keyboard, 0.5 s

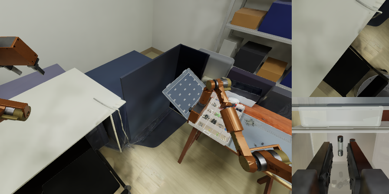R 297 703 488, 0 100 1, 65 0 76, 10. L -454 320 449, 3 94 34, 100 -2 -2, 84. Base. Camera 728, 0 72 70, 100 0 0

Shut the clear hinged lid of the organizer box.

R> a29 r73 s11 q1 z49
